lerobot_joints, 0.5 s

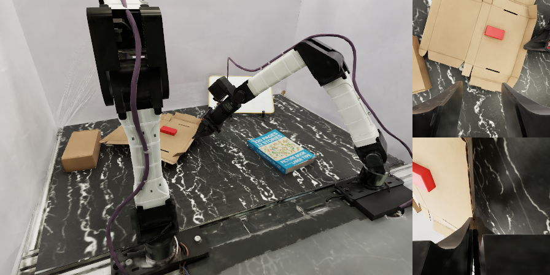R joints 37 128 87 -7 -11 80, 409 82 43, 42 54 -73, -46 -57 -68, 1. L joints -3 91 107 -61 13 12, 386 251 328, 68 -27 -68, -36 -93 1, 42. Camera -352 336 506, 80 -31 -51, -36 -93 0
{"right_j1.pos": 37.1, "right_j2.pos": 127.7, "right_j3.pos": 86.9, "right_j4.pos": -7.0, "right_j5.pos": -10.8, "right_j6.pos": 80.5, "right_grip.pos": 1, "left_j1.pos": -3.0, "left_j2.pos": 90.8, "left_j3.pos": 107.3, "left_j4.pos": -61.2, "left_j5.pos": 13.4, "left_j6.pos": 11.7, "left_grip.pos": 48}

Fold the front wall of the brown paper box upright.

{"right_j1.pos": 37.0, "right_j2.pos": 127.5, "right_j3.pos": 89.5, "right_j4.pos": -13.9, "right_j5.pos": -10.7, "right_j6.pos": 78.7, "right_grip.pos": 0, "left_j1.pos": -3.0, "left_j2.pos": 90.8, "left_j3.pos": 107.3, "left_j4.pos": -61.2, "left_j5.pos": 13.4, "left_j6.pos": 11.7, "left_grip.pos": 48}
